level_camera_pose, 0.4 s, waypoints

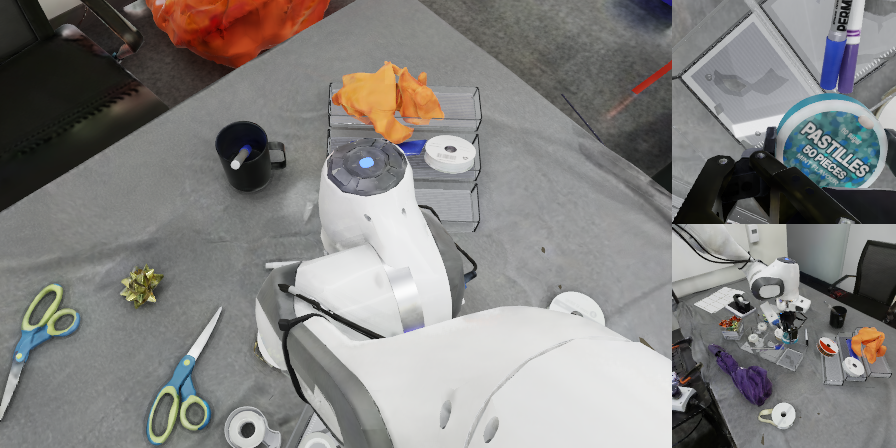R 37 725 243, 3 100 -2, -91 2 -42, 77. Camera 804, 0 89 45, 100 0 0
R509681311503600498409502458077

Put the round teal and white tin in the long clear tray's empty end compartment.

R527679313500600499408500461037
